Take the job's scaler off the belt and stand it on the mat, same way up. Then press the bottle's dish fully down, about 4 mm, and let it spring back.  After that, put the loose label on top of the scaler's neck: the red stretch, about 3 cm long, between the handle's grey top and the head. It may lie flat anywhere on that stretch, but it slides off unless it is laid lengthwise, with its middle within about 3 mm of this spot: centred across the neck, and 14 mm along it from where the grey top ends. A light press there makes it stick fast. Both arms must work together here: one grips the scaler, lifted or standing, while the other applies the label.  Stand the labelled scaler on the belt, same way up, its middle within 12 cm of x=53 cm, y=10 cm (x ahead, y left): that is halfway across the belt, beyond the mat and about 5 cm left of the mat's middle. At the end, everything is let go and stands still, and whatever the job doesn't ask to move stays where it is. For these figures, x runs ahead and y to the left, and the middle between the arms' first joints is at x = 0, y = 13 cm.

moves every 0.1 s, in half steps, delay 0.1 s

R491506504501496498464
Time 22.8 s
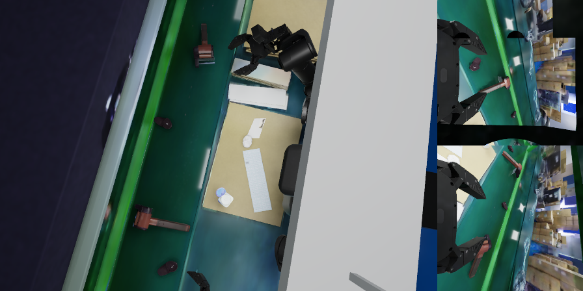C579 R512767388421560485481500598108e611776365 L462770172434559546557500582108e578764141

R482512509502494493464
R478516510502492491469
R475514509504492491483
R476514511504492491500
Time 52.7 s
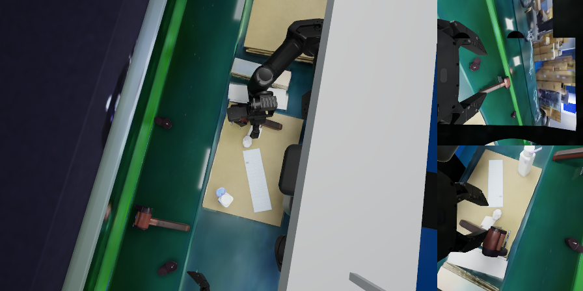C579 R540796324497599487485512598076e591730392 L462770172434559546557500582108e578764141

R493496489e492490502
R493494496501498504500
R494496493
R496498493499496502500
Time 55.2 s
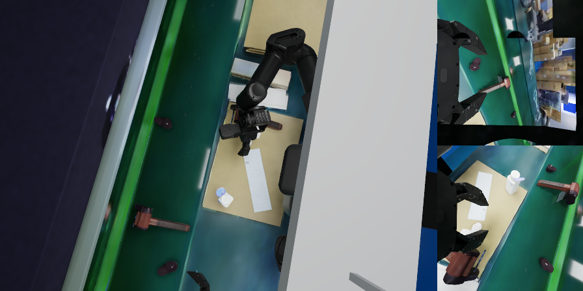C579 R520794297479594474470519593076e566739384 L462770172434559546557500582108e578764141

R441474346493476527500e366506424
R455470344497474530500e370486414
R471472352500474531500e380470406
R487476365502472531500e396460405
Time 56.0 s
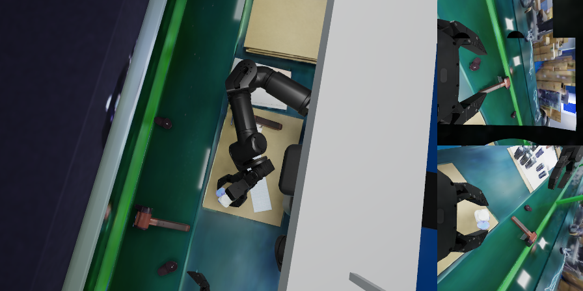C579 R509785246455581463437502578076e528732354 L462770172434559546557500582108e578764141

R501502487503496503500e490490486
hold
hold
hold
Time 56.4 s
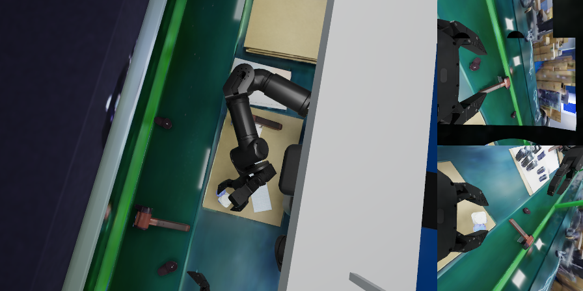C579 R509785244455581463436500577076e526730350 L462770172434559546557500582108e578764141

hold
R500502500500500500460
R500504500500500500460
R500506500500500500460
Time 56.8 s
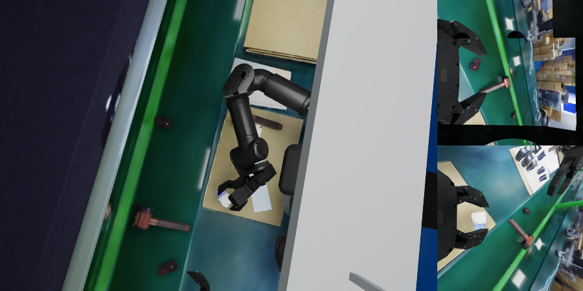C579 R509785244455581463436500577049e526730350 L462770172434559546557500582108e578764141

R500506500500500500460
R499514498500500500463e498490501
R499522498500500500474e498492501
R499522502501500502490
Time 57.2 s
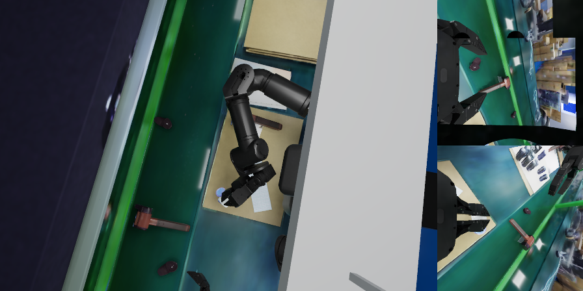C579 R509788244455581463436500577000e526730350 L462770172434559546557500582108e578764141

R501514502
R502514501
R502516499
R502518501
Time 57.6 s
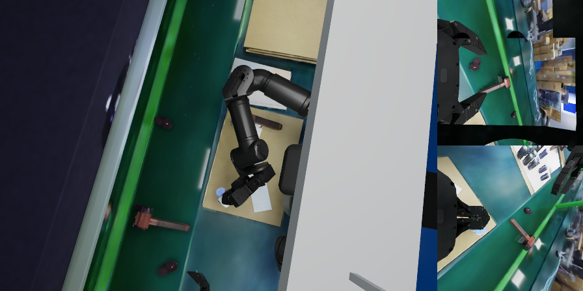C579 R509791244454580463436499577000e526730350 L462770172434559546557500582108e578764141

R501516502e501496502
R500512500e501492502
R499510502
R500510500
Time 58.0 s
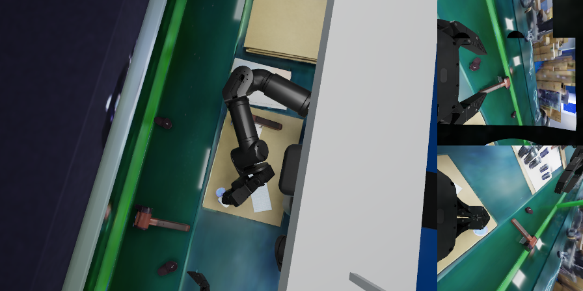C579 R509793244454581463436499577000e526730350 L462770172434559546557500582108e578764141

R500510500
R500510500
R500508500
R500506500
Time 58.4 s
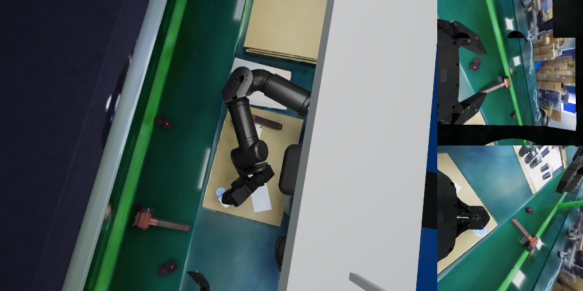C579 R509795244454581463436499577000e526731350 L462770172434559546557500582108e578764141

R500506500
R500508500
R500508500
R500508500
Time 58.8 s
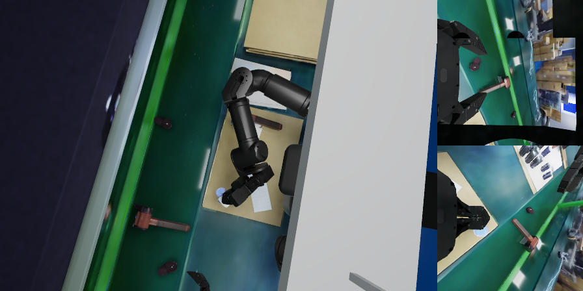C579 R509796244454581463436499577000e526732350 L462770172434559546557500582108e578764141

R500508500
R500508500
R500508500
R500508500
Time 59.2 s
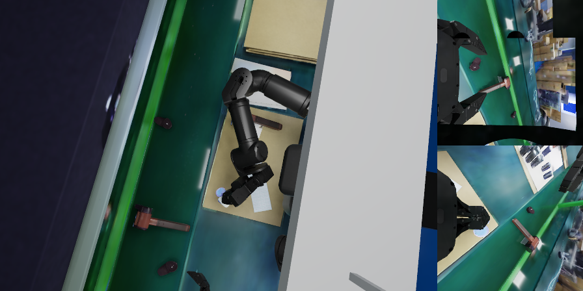C579 R509797244454581463436499577000e526733350 L462770172434559546557500582108e578764141

R500508500
R502508499
R502506501
R502504501e498492501
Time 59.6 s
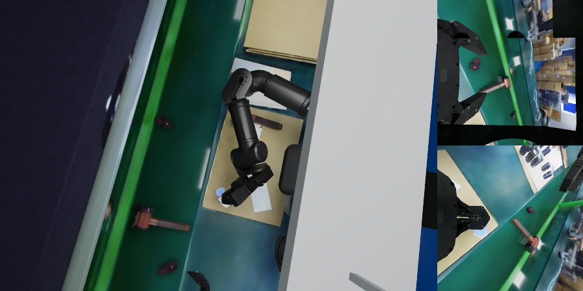C579 R509798244454580462436499577000e526733350 L462770172434559546557500582108e578764141

R502504501e498492501
R502504501
R502504501
hold
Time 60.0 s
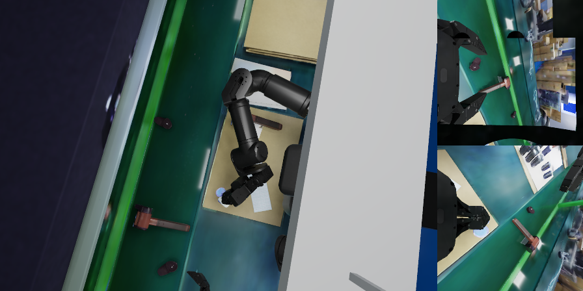C579 R509798244454580463436499577000e526732350 L462770172434559546557500582108e578764141

hold
R500504500
R500506500
R500506500
R502506501
